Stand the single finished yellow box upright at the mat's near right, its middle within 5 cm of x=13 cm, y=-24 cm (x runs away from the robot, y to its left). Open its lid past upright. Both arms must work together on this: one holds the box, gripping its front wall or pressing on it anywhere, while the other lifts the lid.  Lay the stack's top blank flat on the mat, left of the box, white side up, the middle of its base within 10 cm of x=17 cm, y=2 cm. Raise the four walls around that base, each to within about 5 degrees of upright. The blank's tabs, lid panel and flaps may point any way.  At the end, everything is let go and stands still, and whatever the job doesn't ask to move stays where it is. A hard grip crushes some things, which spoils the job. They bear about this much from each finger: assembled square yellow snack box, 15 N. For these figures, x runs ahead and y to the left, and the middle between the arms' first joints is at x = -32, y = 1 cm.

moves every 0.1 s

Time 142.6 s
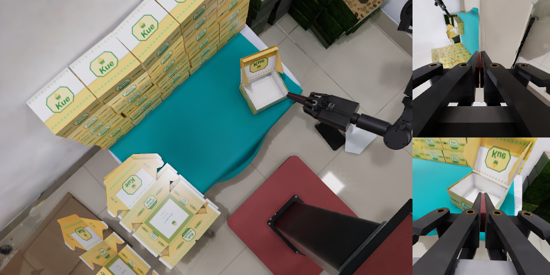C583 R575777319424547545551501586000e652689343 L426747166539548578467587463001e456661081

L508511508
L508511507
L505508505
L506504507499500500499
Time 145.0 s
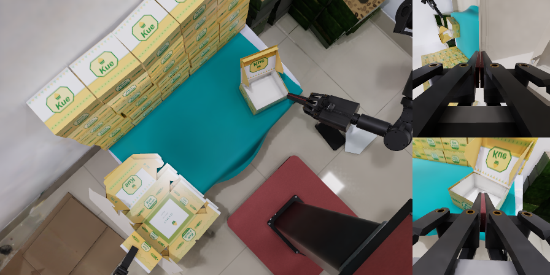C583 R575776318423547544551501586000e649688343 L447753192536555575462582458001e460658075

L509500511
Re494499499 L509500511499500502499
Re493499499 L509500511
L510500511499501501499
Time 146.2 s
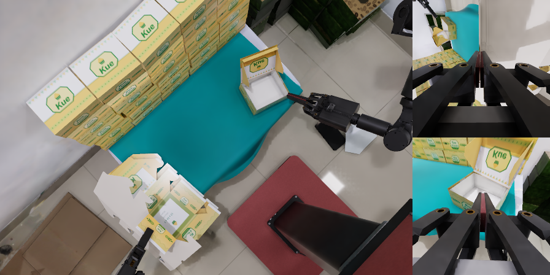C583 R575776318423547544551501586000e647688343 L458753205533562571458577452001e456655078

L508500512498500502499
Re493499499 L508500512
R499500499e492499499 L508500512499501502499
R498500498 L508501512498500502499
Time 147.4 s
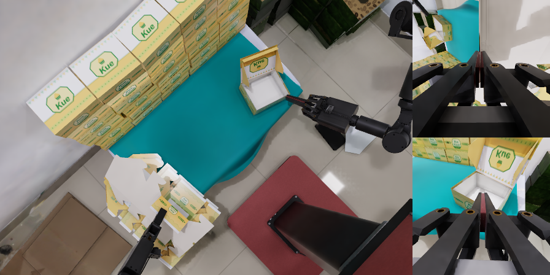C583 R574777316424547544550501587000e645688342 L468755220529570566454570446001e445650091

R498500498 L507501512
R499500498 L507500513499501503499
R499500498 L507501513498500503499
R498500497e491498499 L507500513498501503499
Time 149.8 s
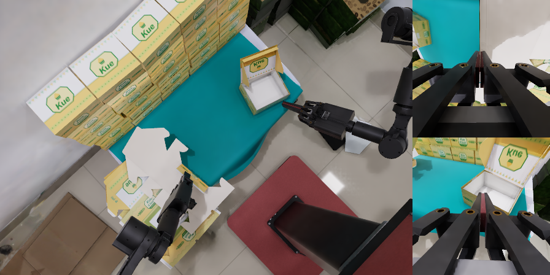C583 R570777310424549542549501587000e639688339 L486763248509589545441541430001e433652147

R499500497 L510504512497501503499
R499500498 L509505511497500503499
R498500498500499499500 L509505511496500504499
R498500498e492497499 L510505511496500504499
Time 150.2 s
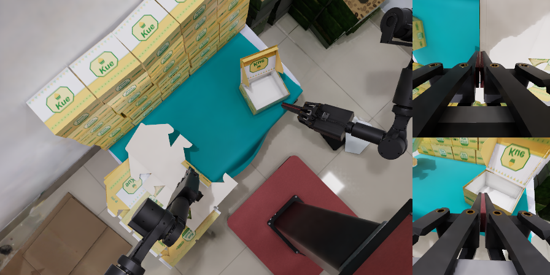C583 R570777309424550542548500588000e638689339 L489766252505592540439534428001e436656157

R498500498 L509505511496500503499e511511525
R498500497 L510506511496500503499
R499500497 L510506511496500503499
R499500498 L510505512497501503499
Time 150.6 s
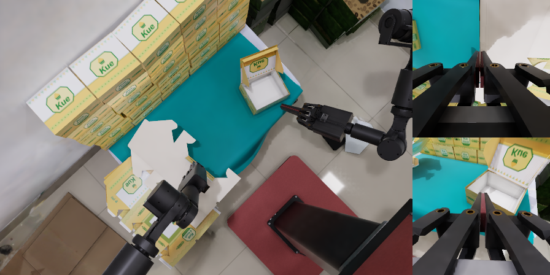C583 R569777308424550541548501588000e637688338 L492768257500594535438527427001e441659168

R499500498 L509506511497500503499
R499500498 L509507510496500503499
R498500498 L509507509496500503499
R498500498499499499500 L510507510496500503499
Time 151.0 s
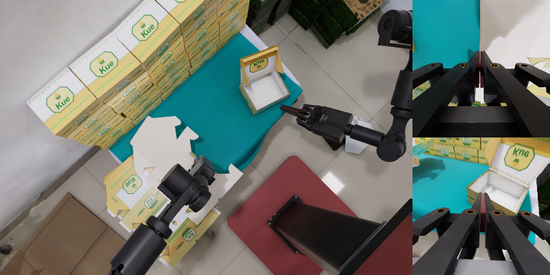C583 R569777307424550541548501588000e636689338 L495771261495596529437520425001e446661178

R499500498 L510508510496501503499
R499500498 L510507510496500504499
R499500497e491500496 L509507509496500504499
R498500497e491499496 L509508509497501503499
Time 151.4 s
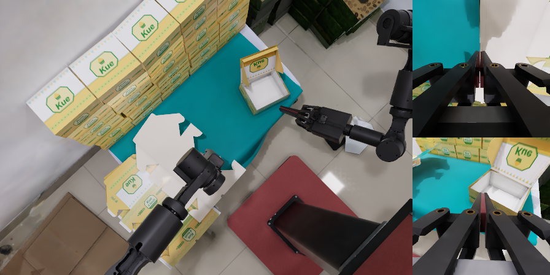C583 R568777306424551540547501588000e635688338 L498774264490597524436512424001e454662187

R498500497 L508510508497500502499
R499500498 L508511507497500502499
R499500498 L508510508498500502499
R499500498 L507510508498500502499
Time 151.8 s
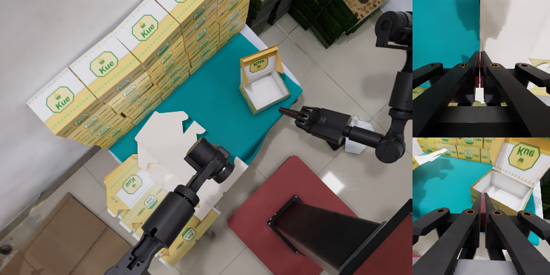C583 R567777305424551540547501588000e634688337 L501779268487597520436507424001e461664193

R499500498 L508511507497500502499
R499500498 L507510506497500502499
R498500498500499499500 L507510506498500502499
R498500497 L506511506498500502499
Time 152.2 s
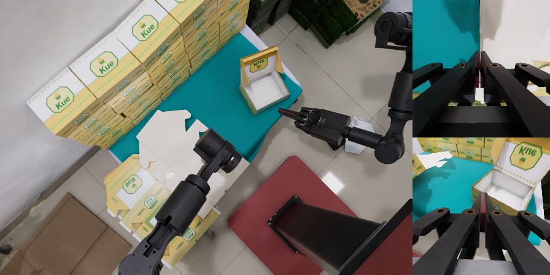C583 R567777304424551540546501589000e633689336 L503783270484597517435503424001e468666198

R497500496 L506513505
R497500496 L506513505498500501499
R498500497 L504509504
R498500496 L504507503
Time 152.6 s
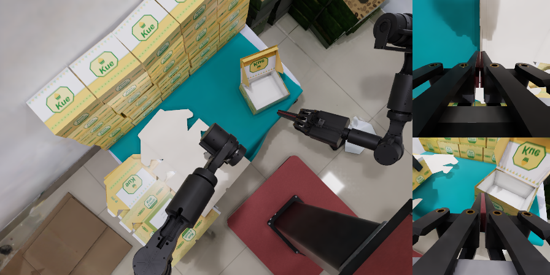C583 R566777302424552539546501589000e632689336 L504787272483597514435500424001e474668201

R496500494500499499500e489498496 L503508502
R495500492e488497496 L503510502499500501499
R494500492499499499500 L503510502
R495500492 L503506501
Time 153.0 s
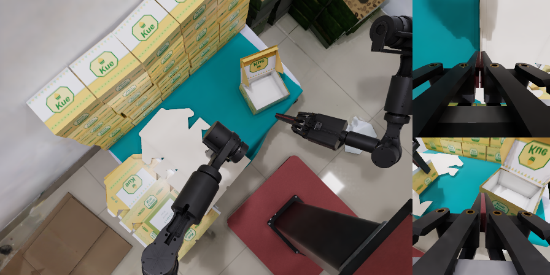C583 R564777300424553538545501589000e630689334 L505790274482597514435499424001e477669203

R495500492500499499500 L501502500
R495500491
R495500492500499499500
R495500492
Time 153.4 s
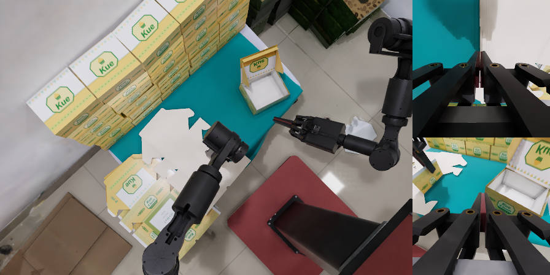C583 R562777296424554537544500590000e628689332 L505790274482597514435499424001e477669203

R495500492499500499500
R495500492
R495500492500499499500
R495500491
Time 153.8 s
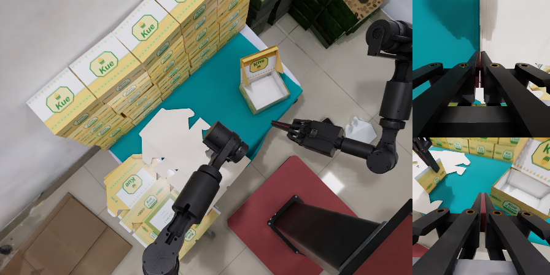C583 R560777293425555536543501590000e627689331 L505790274482597514435499424001e477669203

R495500492499499499500
R495500492
R494500492
R495500491500499499500
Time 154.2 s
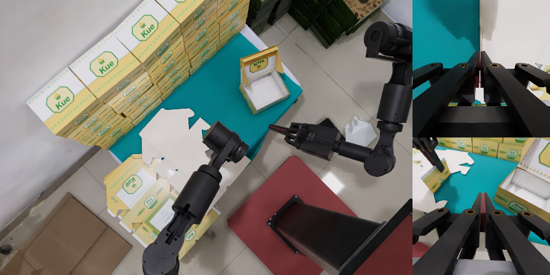C583 R558778289425557535542501591000e625690329 L505790274482597514435499424001e477669203

R495500492
R495500492500499499500
R495500492
R495500491499499499500
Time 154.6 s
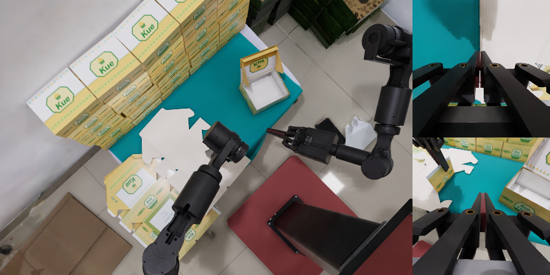C583 R556778286425558533541501591000e623690327 L505790274482597514435499424001e477669203

R495500491
R495500492
R495500491500499499500
R495500492
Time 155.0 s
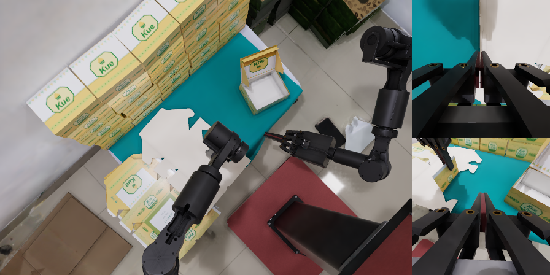C583 R554778282426559532540501592000e622690326 L505790274482597514435499424001e477669203

R495500492499499499500
R495500492
R495500492500499499500
R496501491
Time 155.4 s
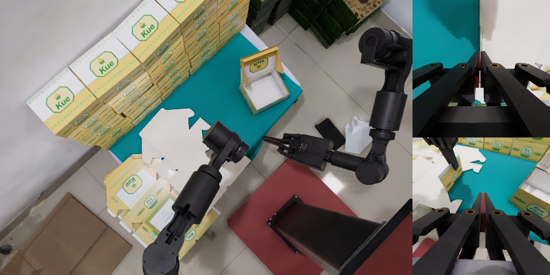C583 R552778279426560531539501592000e620690324 L505790274482597514435499424001e477669203

R495500492500499499500
R495500492
R495500492499500499500
R495500491
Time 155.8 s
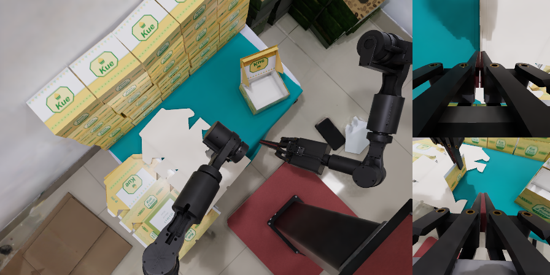C583 R550778276427561530538501592000e619691322 L505790274482597514435499424001e477669203

R495500492500499499500
R498500495
R498500496
R497500495
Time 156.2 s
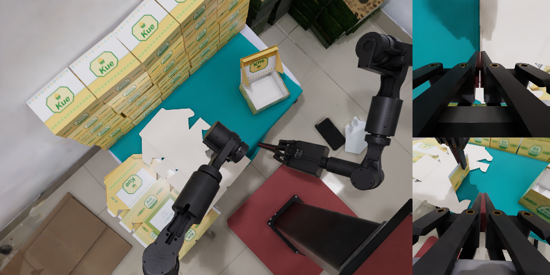C583 R548778273427562529538501593000e618691321 L505790274482597514435499424001e477669203

R497500495500499499500
R498500495
R497500495
R498500495
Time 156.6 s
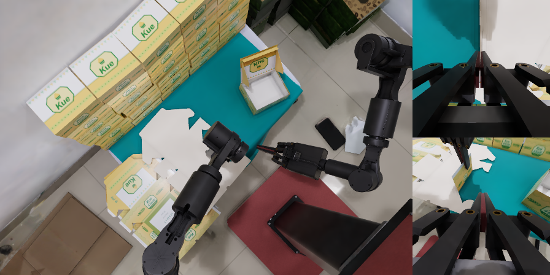C583 R547778271427562528537501593000e617691320 L505790274482597514435499424001e477669203

R498500496
R498500497500499499500
R498500497
R499500497
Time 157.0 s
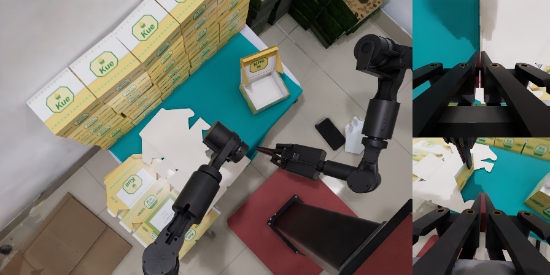C583 R546778270427563528536501593000e616691319 L505790274482597514435499424001e477669203

R499500497
R499500497
R499500498
R500500499
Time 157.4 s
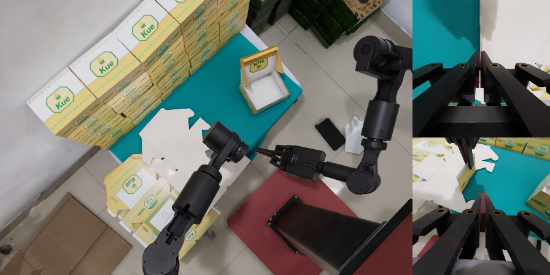C583 R546778269427563528536501593000e616691318 L505790274482597514435499424001e477669203

R500500498
R499500498500500499500
R499500498
R499500498
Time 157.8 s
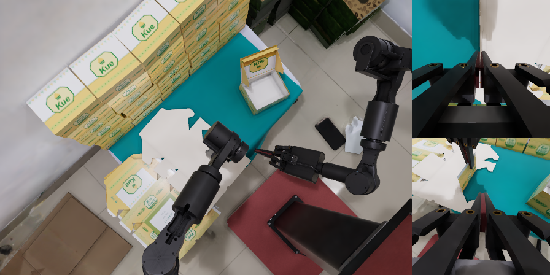C583 R545778268428563527536501593000e616691318 L505790274482597514435499424001e477669203

R499500498
R499500498
R499500497
R500501498500499500500
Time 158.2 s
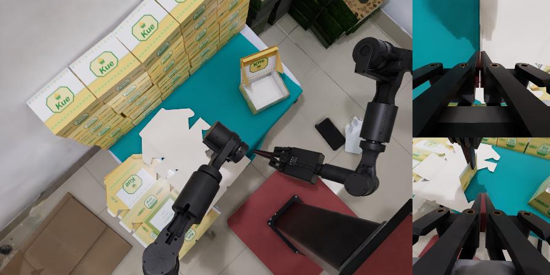C583 R545778267428564527536501593000e615691317 L505790274482597514435499424001e477669203

R500500499
hold
hold
hold
hold
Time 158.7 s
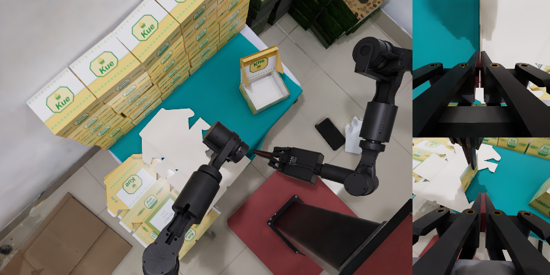C583 R544778267428563527536501593000e615691317 L505790274482597514435499424001e477669203

hold
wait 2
R497501496
R492501492
R490501491
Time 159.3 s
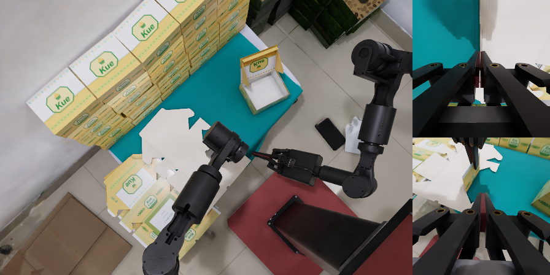C583 R543778265428564527535501594000e614691315 L505790274482597514435499424001e477669203

R491501491
R491501491
R490501490
R490501490
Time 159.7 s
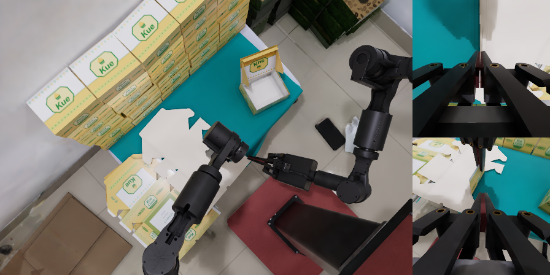C583 R539779262428563527535501594000e613692311 L505790274482597514435499424001e477669203

R490501490
R490501490
R491501491e503506492
R491500491e504507492
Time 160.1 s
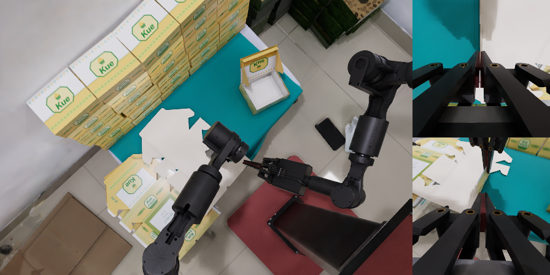C583 R535779258428564527535500594000e612693307 L505790274482597514435499424001e477669203

R491501491
R491501490
R491501490
R491501491
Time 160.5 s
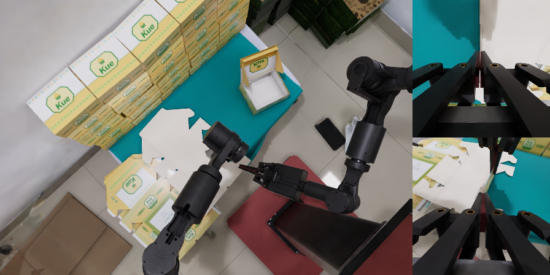C583 R532780254428564527535501594000e612694303 L505790274482597514435499424001e477669203

R490501491
R490501490e504506490
R490501490e506507490
R492502491
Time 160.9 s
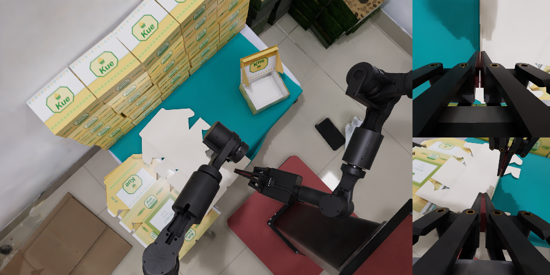C583 R527780250428564527535501594000e612696299 L505790274482597514435499424001e477669203

R491501491
R490501491
R490501492
R490500494e503504492
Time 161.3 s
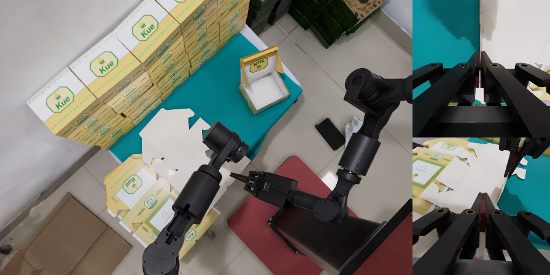C583 R523781247428564527535501594000e611696295 L505790274482597514435499424001e477669203

R489501495e504505493
R489502497
R489502499
R488502500
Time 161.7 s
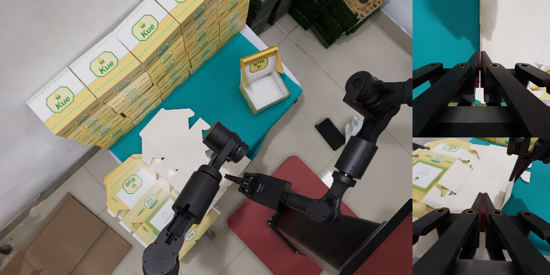C583 R519781246428564527535501594000e611697292 L505790274482597514435499424001e477669203

R487501501
R487502501
R487502501e502502495
R487502501e503503496
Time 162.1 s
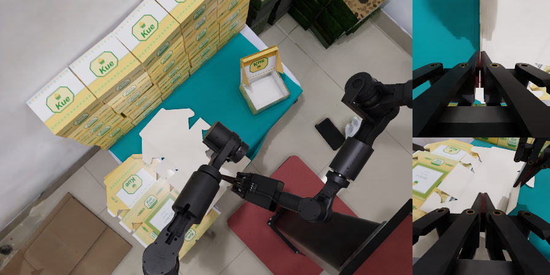C583 R513782246428563527535501594000e610696290 L505790274482597514435499424001e477669203

R488502502
R488502502
R487502502
R487502502
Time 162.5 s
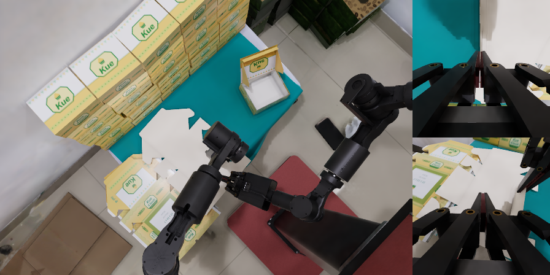C583 R508783247427563527535501594000e610696288 L505790274482597514435499424001e477669203

R487501502
R487501502
R487502502e500501494
R487502502e501501493
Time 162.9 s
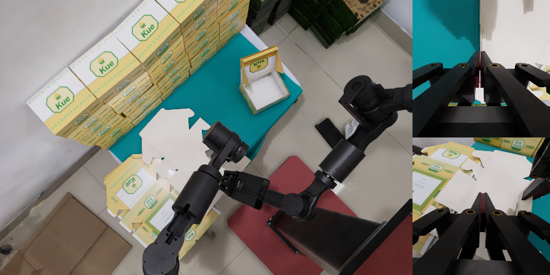C583 R502783248428563527535501594000e608695286 L505790274482597514435499424001e477669203

R488502502
R489504502
R491505501
R495507500
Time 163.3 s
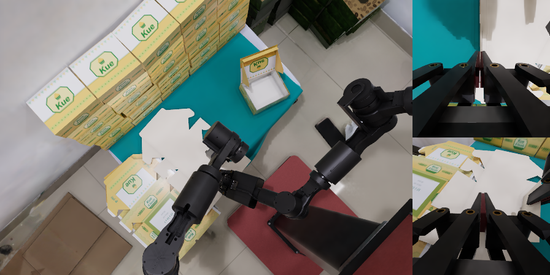C583 R499785248428564527535501594000e608694283 L505790274482597514435499424001e477669203

R497510500
R499512500
R500513500
R500513500
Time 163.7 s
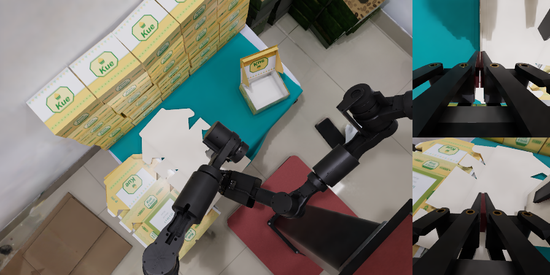C583 R498790249427563527535501594000e608695280 L505790274482597514435499424001e477669203

R500513500
R501514499
R502515500
R502513501498500499500
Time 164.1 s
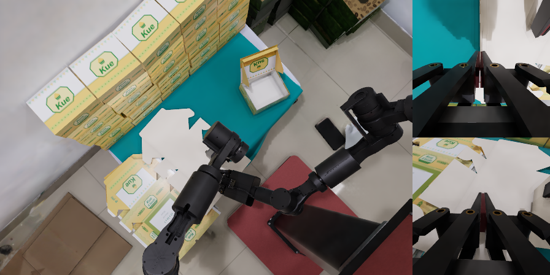C583 R498795249427564525534502594000e613699277 L505790274482597514435499424001e477669203

R501508501
R501502501
hold
hold
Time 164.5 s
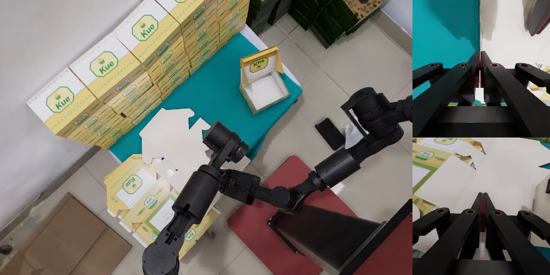C583 R498796249428564525534503594000e614699277 L505790274482597514435499424001e477669203

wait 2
R501504499501496500500
R502508497501492500500
R503509498501491500500
R503509499501491501500
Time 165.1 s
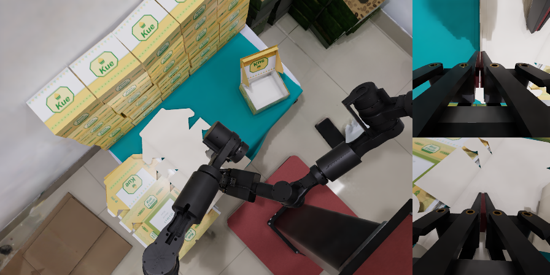C583 R498798248425563518524501597000e615700281 L505790273482597514435499424001e477669203

R501506500500495501500
R501503500
R502498500
R502494501
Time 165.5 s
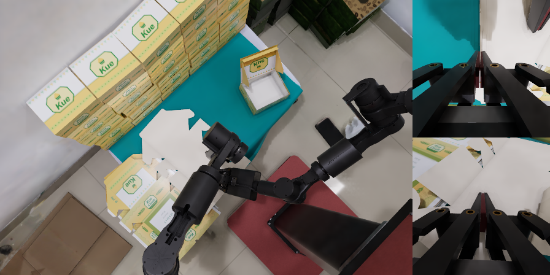C583 R498798247424563515521501598000e616701284 L505791273482597514435499424001e478670203

R504497504500502499500 L504500504
R506499507 L508500508
R508500508500502500500 L510500509
R509500509500503500500 L509500509
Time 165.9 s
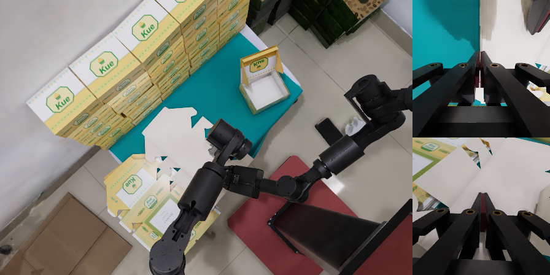C583 R501798250425564518524501597000e617702287 L508791276482597513435498424001e481670204

R509500509 L509500509500501500499
R508500509500502500500 L509500509
R509501510500502500500e510506504 L510500508
R509501508500502500500e510506503 L509500508501501500499
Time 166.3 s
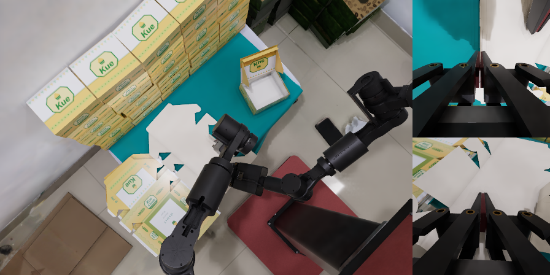C583 R505798254426564520527501596000e620703289 L512791279482597513435498424001e487670206

R509501509500503500500 L509500509
R508500509500503500500 L509500509
R508500509 L510500509500501500499
R509500509500502500500 L510500509
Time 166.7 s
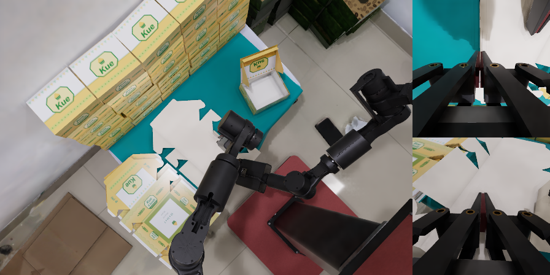C583 R508798258426564523530501595000e623705291 L516791282482597514434499425001e492670208

R509500509500503500500 L509500509
R508500508 L509500509500501500499
R508500508500502500500 L509500508
R509501510500503500500 L510499508
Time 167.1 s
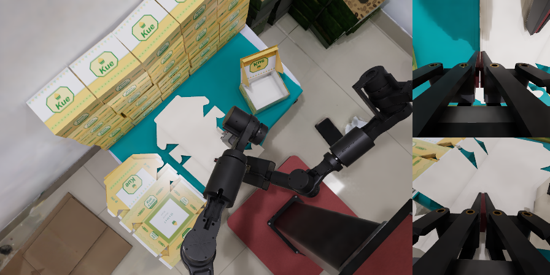C583 R511798261427564525533501594000e625706294 L519791286482597514433498426001e498670210

R509501509 L510500509
R508500508 L509500509500501500499
R508500509 L510500509
R509500510 L510500509
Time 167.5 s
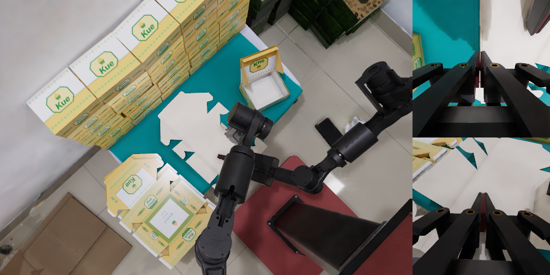C583 R514798265427563526534501594000e628706297 L523791289482597514432498427001e505671211

R506501506 L507500505
R502501502 L502500501e502496502
L500500500500501500514
L498499501500501501509
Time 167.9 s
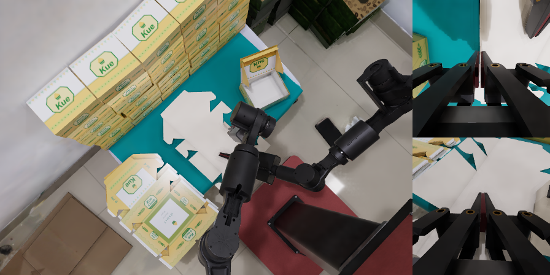C583 R515798266427563526534500594000e629706298 L524791290483598514432499427006e508670211

L499500501500500500507
hold
hold
hold
L499500500500500500510
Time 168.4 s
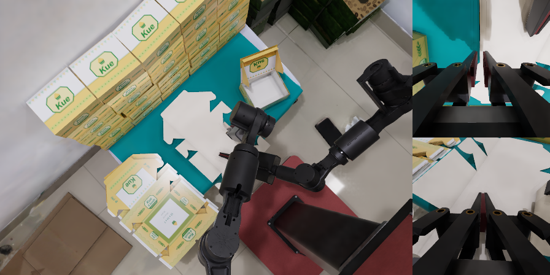C583 R516798266427563526534500594000e629706298 L524791290483597514432499427010e508670211

L500500500500500500510
L500500500500500500509
hold
hold
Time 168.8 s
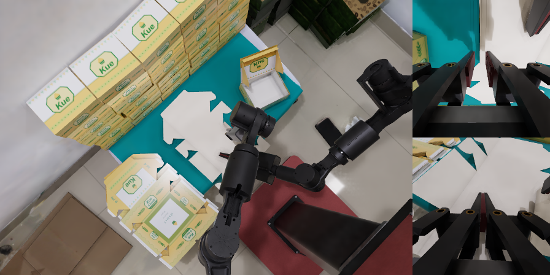C583 R516798266427563526534500594000e629706298 L524791290483597514432499427018e508670211

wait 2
L500500500500500500511
L500500500500500500511
L500500500500500500509
hold
